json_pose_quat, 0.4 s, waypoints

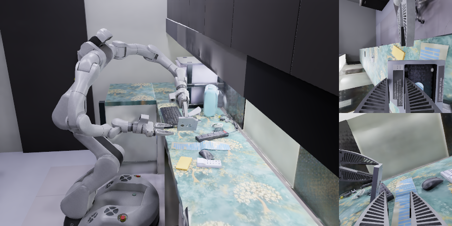R 430 -51 114, 98 19 -11, 14 -94 -32, 49. L 514 21 174, 18 -86 -47, -12 46 -88, 34. Camera 618 -1758 854, -11 93 -34, 99 12 0
{"right": {"position": [0.430, -0.051, 0.114], "rotation": [0.170, -0.744, 0.051, -0.644], "gripper": 0.049}, "left": {"position": [0.514, 0.021, 0.174], "rotation": [0.048, -0.099, 0.853, -0.510], "gripper": 0.034}}

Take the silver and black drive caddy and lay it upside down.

{"right": {"position": [0.422, -0.022, 0.112], "rotation": [0.179, -0.721, 0.056, -0.667], "gripper": 0.050}, "left": {"position": [0.517, 0.014, 0.179], "rotation": [0.051, -0.087, 0.830, -0.548], "gripper": 0.018}}
